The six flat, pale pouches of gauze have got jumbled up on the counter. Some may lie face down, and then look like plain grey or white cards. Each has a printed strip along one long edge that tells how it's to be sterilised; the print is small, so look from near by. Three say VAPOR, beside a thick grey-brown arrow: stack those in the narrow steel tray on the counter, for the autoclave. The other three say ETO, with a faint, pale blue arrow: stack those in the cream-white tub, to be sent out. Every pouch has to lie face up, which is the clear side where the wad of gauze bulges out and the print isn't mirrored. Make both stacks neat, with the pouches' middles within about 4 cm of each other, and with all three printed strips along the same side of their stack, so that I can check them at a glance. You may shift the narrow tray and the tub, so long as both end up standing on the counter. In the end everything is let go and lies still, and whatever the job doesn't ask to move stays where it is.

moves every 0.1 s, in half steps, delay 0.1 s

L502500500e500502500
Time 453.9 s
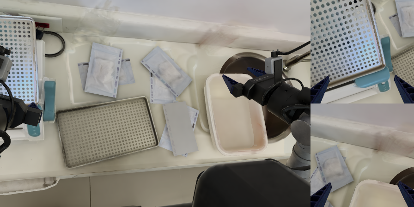C564 R627664339470561573593500538104e665663247 L473664300509582556598501482103e438610204

L506500498500498498500e498506502
L512502497498498494500e498514504
L520504495499498492500e496520506
L528502496499498488500e495526510
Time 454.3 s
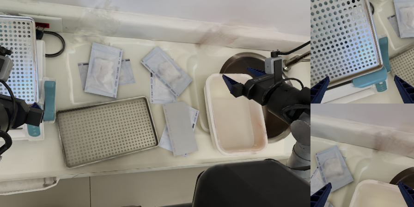C564 R627664339470561573593500538104e665663247 L474664300511582556599498483103e437612205

L536502496497500488500e495532516
L544504495495500486500e494534524
L554504496495502484500e496536528
L561504494495504486500e498538534
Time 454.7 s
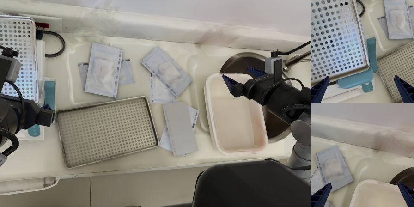C564 R627664339470561573593500538104e665663247 L482665299518583553598488485103e437619209

L567502492495508486500e499536542
L573500493495510488500e501534548
L573500491493510489500e504528556
L573498487492514493500e506522559
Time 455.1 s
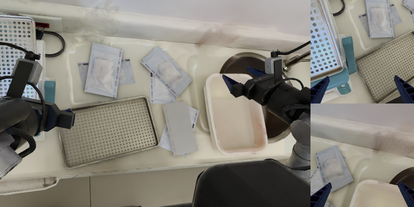C564 R627664339470561573593500538104e665663247 L495665297528583549596478481103e437626217

L571498485494516496500e508518561
L567496485494516498500e512512559
L559498484494514500500e512506559
L551498485496514504500e512500553
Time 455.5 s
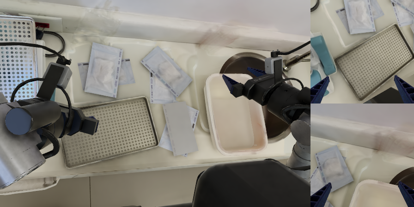C564 R627664339470561573593500538104e665663247 L509665294535584541593474473103e438629229

L541498485498512504500e513498547
L533498486498510504500e512496537
L523500488498508504500e510496529
L513500493500506502500e505496516
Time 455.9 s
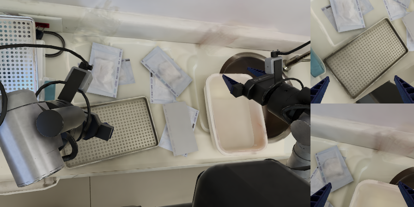C564 R627664339470561573593500538104e665663247 L516665292536586537591476467103e441629238

L506500496e502498506
L504500496
hold
hold
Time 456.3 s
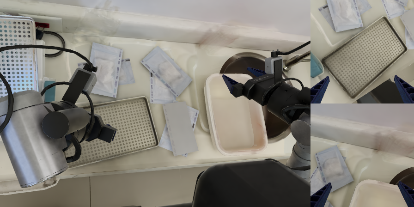C564 R627664339470561573593500538104e665663247 L518665291536586537591476466103e441629240

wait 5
R505506492494500502493 L520510501498498498486
R509510483488500505493 L542522505496496496486
R513512479471502508489 L576536507493494487479
R515514479457504511492e542426529 L598546509489492481485
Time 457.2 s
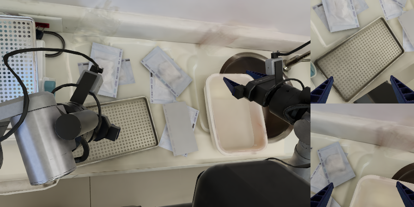C564 R628666336468566568592505538096e666660248 L524668292538585536591473469087e444632244

R513512483447506512488e543402541 L612554506484490477479
R517516481441508510492 L616556508478484470485
R515514481445506508489 L616558508472482466479
R513512481449506507492e503428544 L614560508469480462485
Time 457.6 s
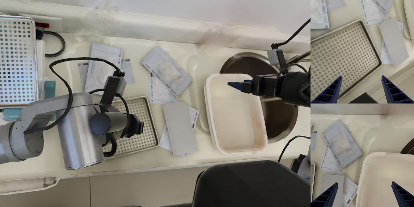C564 R630669331464584540592526528082e672645257 L547678294551581530586452483060e455645255

R513512483466506504500e511440519 L610560509468480466479
R517512485480506501500 L608560509468482470485
R507508488490502501500 L594552508473488478484
R502502496e513472491 L578548507479490483491
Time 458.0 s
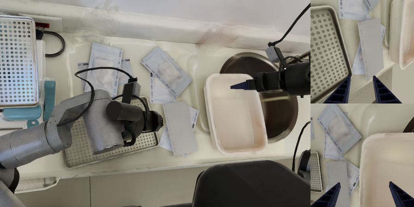C564 R633672328463590522592534519076e673635261 L571689296567572521572431505035e468661257

Re517464487 L558534508487492489495
R506504498 L540528505490496495500
R502504498 L520514505
L504506504
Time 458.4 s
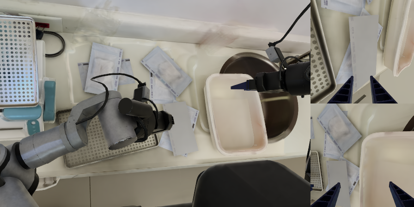C564 R633672328462590522592534518076e674631260 L582695297571568517567427515028e477667257

L500502504
hold
hold
hold
